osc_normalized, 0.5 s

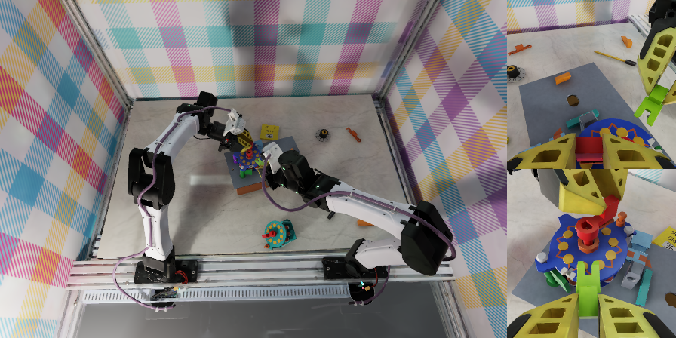R 286 -20 185, 65 54 -53, 64 -77 0, 11. L 367 29 201, -17 -90 -39, -98 19 0, 16. Camera -162 21 959, 49 -1 -87, -2 -100 -1

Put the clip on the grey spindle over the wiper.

[0.000, 0.000, 0.000, 0.000, 0.000, 0.000, 1.00, 0.003, 0.002, -0.061, 0.000, 0.001, 0.000, 1.00]
